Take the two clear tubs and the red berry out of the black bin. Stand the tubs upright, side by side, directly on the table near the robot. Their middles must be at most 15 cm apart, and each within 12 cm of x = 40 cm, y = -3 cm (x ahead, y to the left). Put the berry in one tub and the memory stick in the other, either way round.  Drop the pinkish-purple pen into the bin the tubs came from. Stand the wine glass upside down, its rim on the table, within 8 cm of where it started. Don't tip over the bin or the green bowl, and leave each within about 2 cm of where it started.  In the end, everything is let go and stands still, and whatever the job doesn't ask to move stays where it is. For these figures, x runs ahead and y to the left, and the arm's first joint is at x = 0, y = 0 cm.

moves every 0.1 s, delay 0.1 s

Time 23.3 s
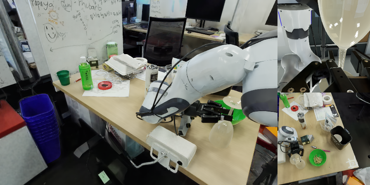C532 R590597364584484448553500585036e572537326

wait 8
R501499499501499502500
R500498499502499504500
R500495500506497511500
R500491499510496517500
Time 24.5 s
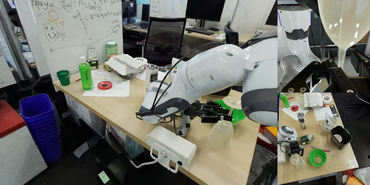C532 R590598365586489450551500586036e571531324

R495486500512496522500
R490483497513497525500
R480485501513499526500
R473489505513501526500
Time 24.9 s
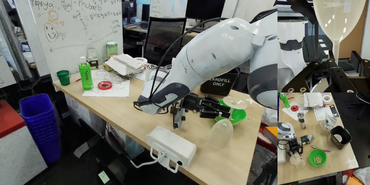C532 R587595368589510455545500589036e568519320

R468493512512502526500
R465496518511501525500e503463491
R472493523507498524500e504465490
R479488527504494523500
